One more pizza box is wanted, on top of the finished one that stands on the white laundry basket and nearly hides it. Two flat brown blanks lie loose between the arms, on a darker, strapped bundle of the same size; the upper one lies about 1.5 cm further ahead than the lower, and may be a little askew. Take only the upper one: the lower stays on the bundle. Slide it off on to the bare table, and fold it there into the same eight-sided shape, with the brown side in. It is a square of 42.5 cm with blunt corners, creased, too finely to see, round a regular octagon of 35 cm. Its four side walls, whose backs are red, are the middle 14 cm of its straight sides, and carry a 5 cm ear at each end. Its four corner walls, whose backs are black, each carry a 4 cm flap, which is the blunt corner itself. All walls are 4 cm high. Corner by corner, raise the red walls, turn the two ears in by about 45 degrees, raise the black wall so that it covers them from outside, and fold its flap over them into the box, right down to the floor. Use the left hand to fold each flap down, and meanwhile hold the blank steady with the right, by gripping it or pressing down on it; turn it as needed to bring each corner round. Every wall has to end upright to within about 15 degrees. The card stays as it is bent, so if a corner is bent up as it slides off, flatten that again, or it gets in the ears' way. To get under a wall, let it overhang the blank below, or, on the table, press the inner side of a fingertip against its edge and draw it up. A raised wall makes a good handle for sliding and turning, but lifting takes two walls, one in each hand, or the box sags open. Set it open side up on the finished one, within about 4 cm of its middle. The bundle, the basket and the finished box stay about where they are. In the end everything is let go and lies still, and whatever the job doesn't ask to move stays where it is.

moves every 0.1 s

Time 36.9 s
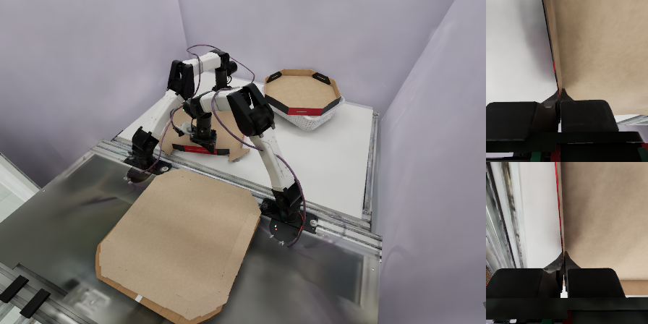C549 R468686421485599502513500599002 L467685509497600498487497401003

L500499501500500499530
L500499501500500499525
hold
hold
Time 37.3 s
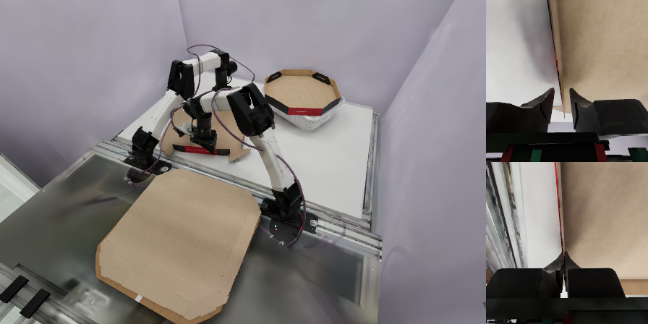C549 R468686420486599501513501599002 L467685509497600498487498401031

hold
hold
L496490502500500499520
L491481502500500499520
